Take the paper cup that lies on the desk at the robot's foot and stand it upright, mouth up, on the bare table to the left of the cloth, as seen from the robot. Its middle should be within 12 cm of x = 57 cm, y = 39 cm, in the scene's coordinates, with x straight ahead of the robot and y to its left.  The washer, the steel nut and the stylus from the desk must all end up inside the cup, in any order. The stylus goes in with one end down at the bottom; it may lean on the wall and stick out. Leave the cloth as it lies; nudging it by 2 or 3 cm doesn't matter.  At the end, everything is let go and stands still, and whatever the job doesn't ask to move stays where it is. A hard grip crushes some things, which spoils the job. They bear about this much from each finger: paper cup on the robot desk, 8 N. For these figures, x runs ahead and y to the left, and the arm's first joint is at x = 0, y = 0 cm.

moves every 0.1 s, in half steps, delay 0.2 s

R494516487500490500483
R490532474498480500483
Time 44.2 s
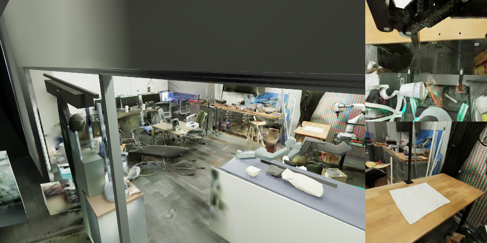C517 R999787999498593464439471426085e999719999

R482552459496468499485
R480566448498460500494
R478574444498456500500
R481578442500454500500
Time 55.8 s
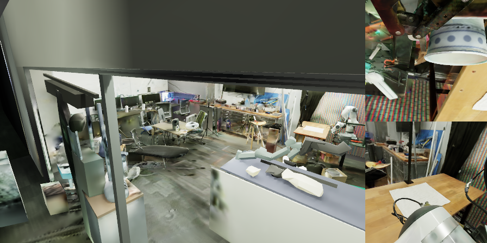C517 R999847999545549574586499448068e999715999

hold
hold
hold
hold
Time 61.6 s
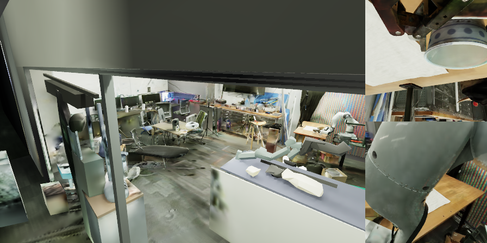C517 R999850999478514596597495523068e999748999

R501502504
R499500504
hold
hold
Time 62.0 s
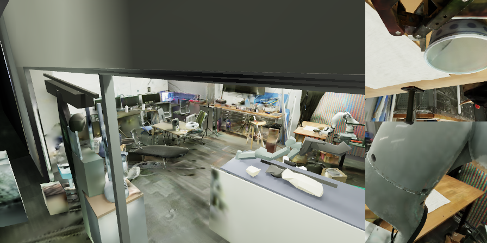C517 R999852999479515597597495522068e999748999

hold
hold
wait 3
R500498498502498500517
R501498496502498500517
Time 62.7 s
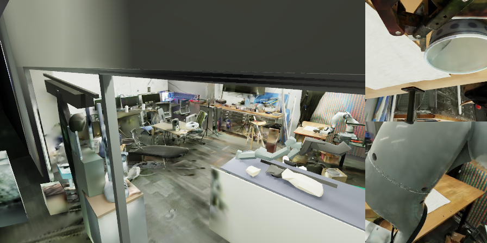C517 R999852999479515597597495522068e999748999

R501496492502498500515
R502494488502498500507
R504480484
R505466483
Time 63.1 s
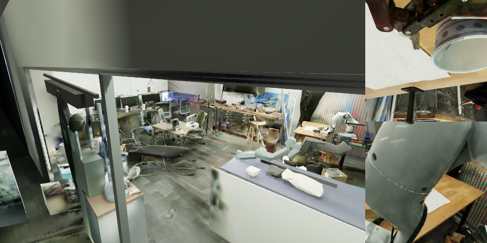C517 R999852999479515597597495522085e999748999

R507446479498500500500
R508428475494500499500
R512422474480500499500
R518422474468500497500
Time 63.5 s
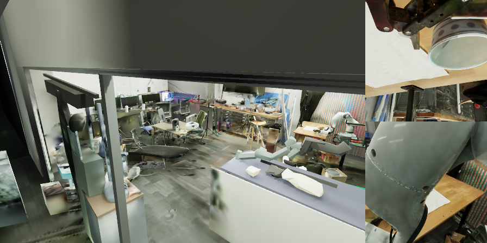C517 R999849999479515597597495522085e999746999

R524428475458500496500
R525432482454498495500
R527434484452498497500
R527438484450498496500
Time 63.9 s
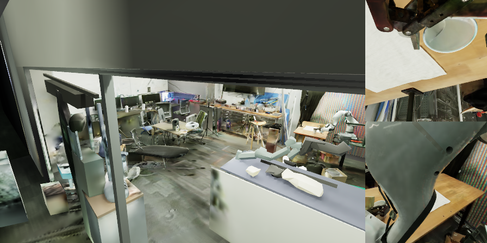C517 R999839999481528594598497521085e999738999

R526458486464498497500
R524478490478496499500
R522498491488496498500
R520512491492496499500
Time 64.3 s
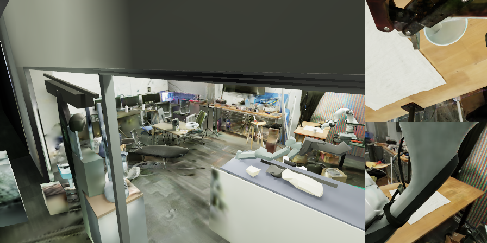C517 R999828999482547586598500521085e999728999

R515512492494498499500
R513508496
R510502498
R508498499
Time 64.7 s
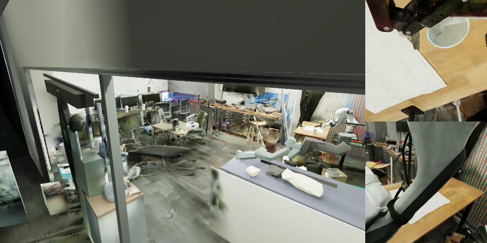C517 R999830999482549585598499521085e999726999

R506496501
R504496501
hold
hold
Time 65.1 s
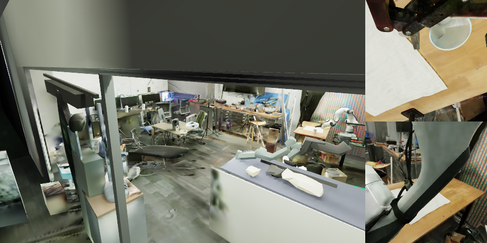C517 R999830999481550585598500522085e999726999

hold
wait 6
R502504502500502500500e498502500
R513510506495508503500e500500500
R535520511489518506500e506496503
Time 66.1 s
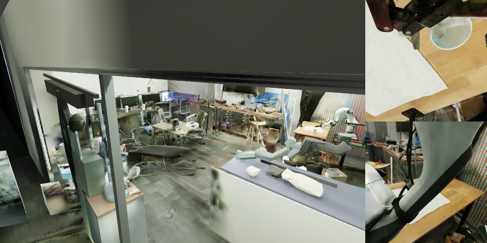C517 R999829999481550584598500522085e999725999

R558528517482530511500e512492504
R582536523477542515500e519486505
R604538522473552520500e529480509
R623540519470564524500e539474510
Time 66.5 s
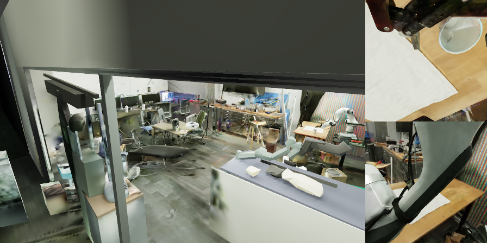C517 R999833999489555583599505511085e999725999

R638542511467574527500e547470511
R650542501467584531500e553468512
R655542489467592533500e559466513
R657540478469600534500e563466514
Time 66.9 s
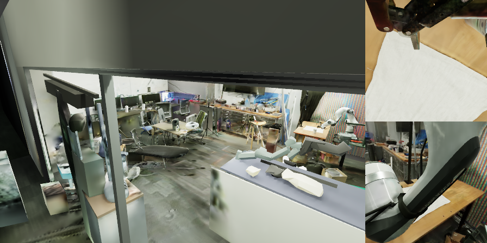C517 R999841999510568573595515474085e999723999

R655538465471608532500e565466514
R649532452473614530500e567466514
R639528440476618527500e569468515
R626522430478618525500e571470515
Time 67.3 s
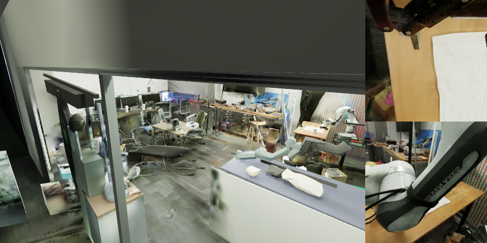C517 R999849999532582548564519426085e999719999

R611516424481618519500e571472513
R597510422483618516500e571474513
R583504424484614512500e571476515
R568498427485608508500e569478515
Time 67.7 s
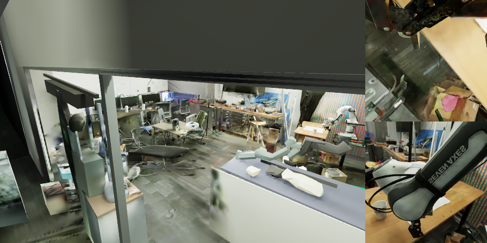C517 R999855999542590513505513401085e999715999

R555494434485602504500e565482512
R544490440486592500500e561484511
R533488446488580498500e555486509
R523486455490566498500e549488508
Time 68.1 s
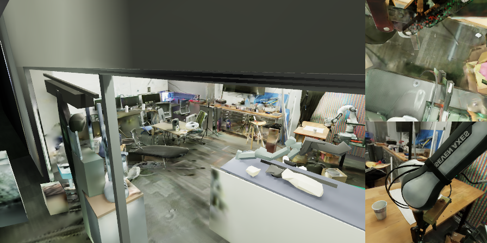C517 R999856999538591482449504414085e999713999

R517486466492550499500e542490506
R510488473494534499500e534492505
R507488481496518499500e524494504
R502490486498508500500
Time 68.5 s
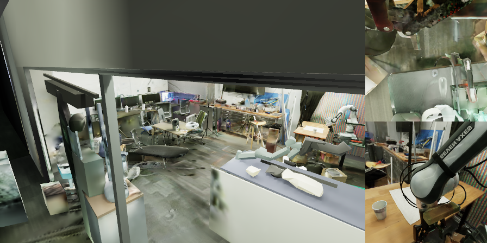C517 R999856999530589465423501436085e999712999

R500490490
R499492492
R499492494
R501492494
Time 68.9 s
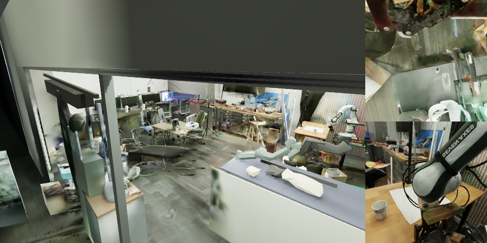C517 R999856999529588463420501440085e999712999

R501494496
R502496498
hold
hold
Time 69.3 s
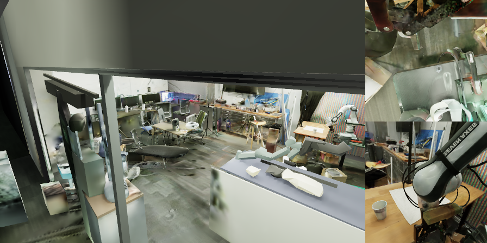C517 R999855999528588462420500440085e999711999

hold
hold
hold
R505514495500500500460
R510530487500500500460
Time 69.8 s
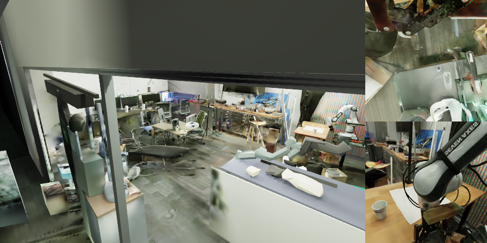C517 R999855999528588462420500441085e999711999

R516550478500500500460
R516570474502498500460
R516582474502496500465
R518590474502496500473
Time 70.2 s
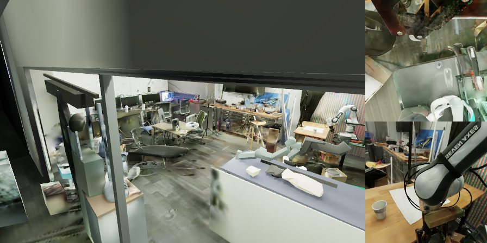C517 R999857999528588461419500442061e999711999

R518592474502496500482
R518592476502494500490
R516588478502494500500
R513580482502494500500
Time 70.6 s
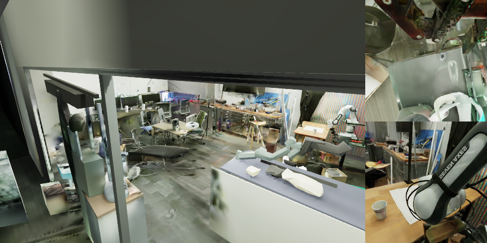C517 R999868999528588461418500442030e999713999

R510568487
R507558491
R505550493
R503542494
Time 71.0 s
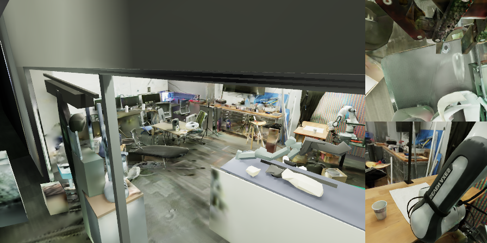C517 R999877999528588461418501442029e999716999

R501536494
R501532494
R501530494
R498528498
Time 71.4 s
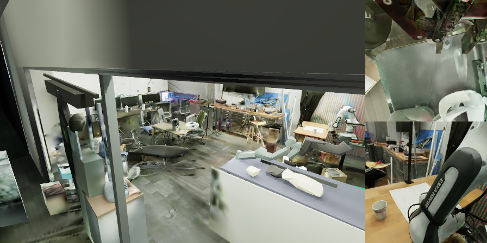C517 R999881999528588462418501442029e999718999

R498526500
R498524502
R495524503
R495524503
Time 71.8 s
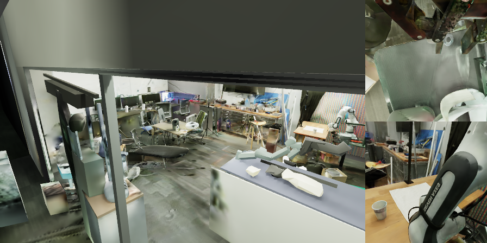C517 R999883999528588462418501442029e999719999

R493524503
R493522503
R491520503
R491518503
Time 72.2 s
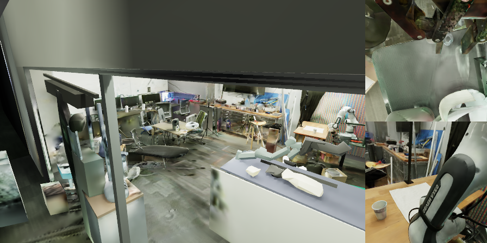C517 R999884999528588462418501442029e999720999

R491518503
R493516503
R495512503
R497508504
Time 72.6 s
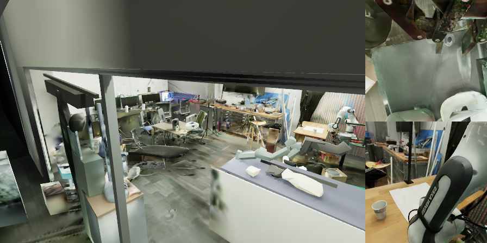C517 R999885999528588462419501441029e999720999

hold
hold
hold
hold
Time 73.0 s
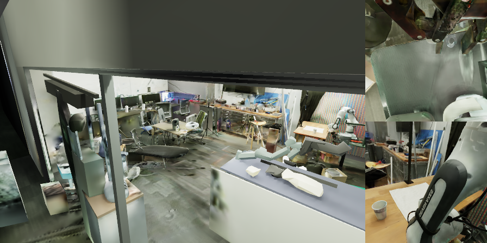C517 R999886999529588463420501440029e999721999

hold
R500504502
R500506502
R499506504
R499506504
R499506504
R499506504
R499506504
R499506504
R499506504
R499506504
R499506504
R499506504
R499506504
R499506504
R499506504
R499506504
R500504502500500500471
R500502502500500500471
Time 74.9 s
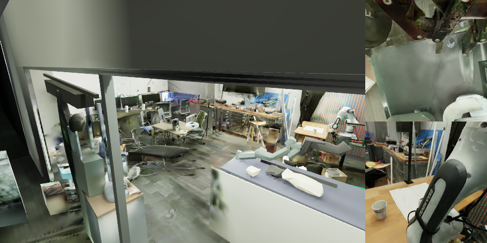C517 R999886999528588462420500440030e999721999

R500504502500500500473
R502502500500498500482
R504498501500498500487
R504498501500498500487
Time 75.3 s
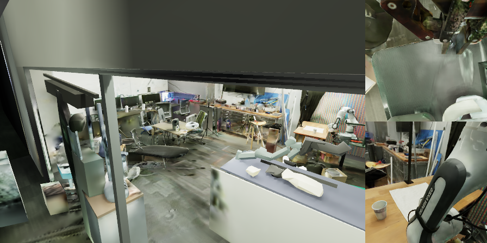C517 R999886999528588462419500441014e999721999

R504498501500500500487
hold
R502488502
R502476502
R499456506
R499436508
R498412510
R499396506
R504386503
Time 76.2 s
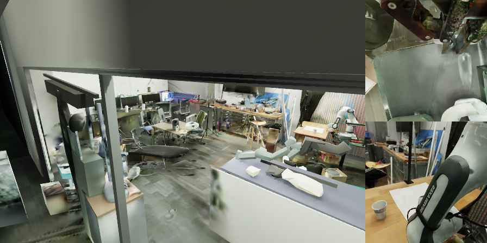C517 R999884999528589463420500440014e999720999

R510384502
R516384502
R520386503
R519390505
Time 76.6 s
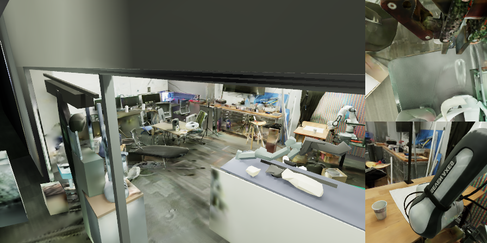C517 R999871999528588462420499440014e999715999

R521392507
R523420506
R524446502
R526468500
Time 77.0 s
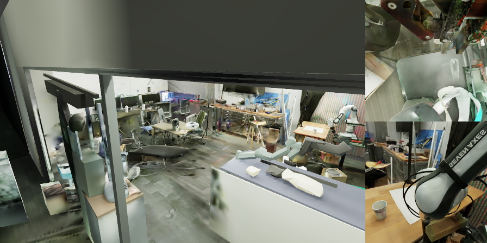C517 R999858999527588462420498440014e999711999

R530482501503500494490
R530488501503500494490
R528488500503502494490
R522486499
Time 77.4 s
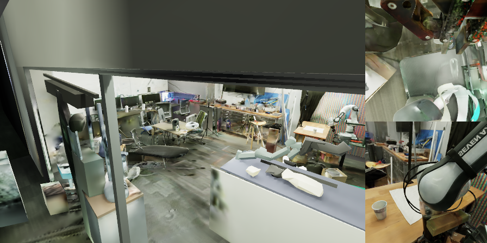C517 R999854999527588461420498440014e999710999

R514488498
R506490499
R502496498
hold
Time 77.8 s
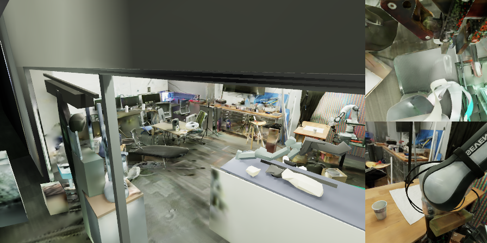C517 R999853999528588462420500441014e999710999

R498504498
R498504500
R496504499
R496504499
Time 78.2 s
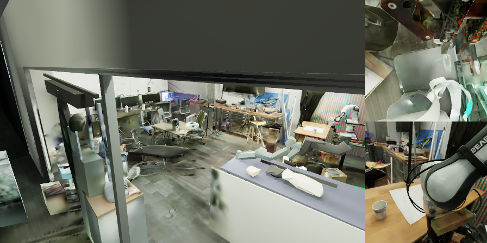C517 R999852999528588462419500441014e999710999

R496504501
R496504501
R496504501
R496504501
R487502508e486500498
R458496522506498503490e474502496
R416486544513498506490e455504493
